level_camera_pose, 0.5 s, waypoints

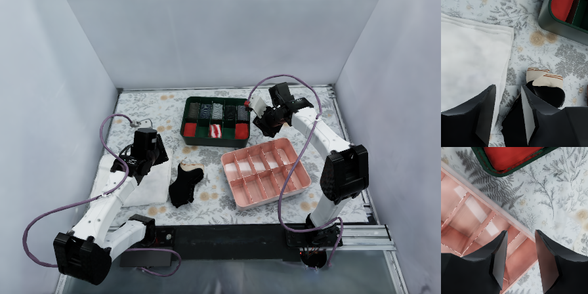R 162 804 557, -37 85 37, 50 -15 85, 33. L -255 796 446, -7 69 72, 97 -13 22, 33. Camera 967, -2 86 51, 100 3 0
R540701389463585537550485585033 L436699361493569572597487522033

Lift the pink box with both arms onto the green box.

R566702377466572560589505544032 L484702351487569571595487529032
